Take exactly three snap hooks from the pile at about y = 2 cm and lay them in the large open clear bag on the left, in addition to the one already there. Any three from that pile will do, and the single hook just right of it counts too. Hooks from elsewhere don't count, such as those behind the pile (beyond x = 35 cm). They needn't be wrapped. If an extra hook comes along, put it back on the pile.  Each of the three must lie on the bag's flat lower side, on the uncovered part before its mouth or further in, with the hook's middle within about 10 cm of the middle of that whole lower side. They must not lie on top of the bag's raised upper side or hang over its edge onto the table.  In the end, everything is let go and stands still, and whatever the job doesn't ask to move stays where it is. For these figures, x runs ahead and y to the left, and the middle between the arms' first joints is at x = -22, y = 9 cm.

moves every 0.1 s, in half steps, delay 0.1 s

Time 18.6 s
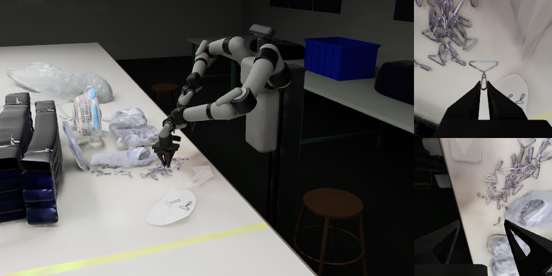C521 R470677742500600501405500469089e502589810 L457692670502600500597498475013e533609635

L528502453499434502490
L528502455501434503490
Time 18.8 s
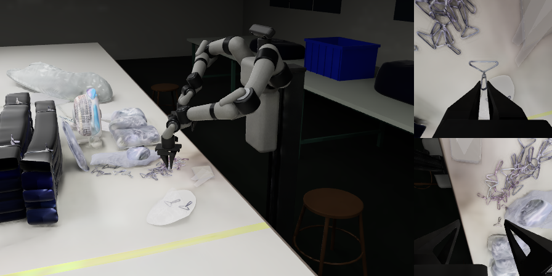C521 R470677742500600501405500469089e502589810 L459692667502600500600498493013e535609633

L524502453501432503490
L520500452501432503490
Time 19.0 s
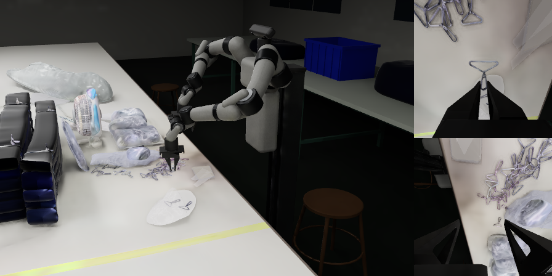C521 R470677742500600501405500469089e502589810 L463693663503600500598497517013e538609632

L520498452499432504490
L522500453499432504490
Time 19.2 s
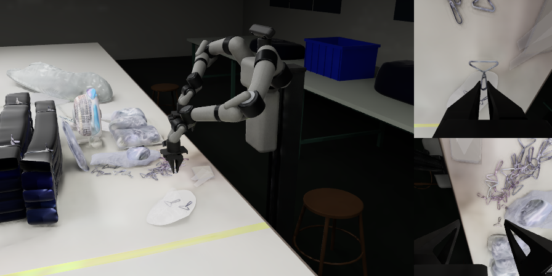C521 R470677742500600501405500469089e502589810 L466692658502600501591498541013e539611631

L524502453499432502490
L525504452499432502490
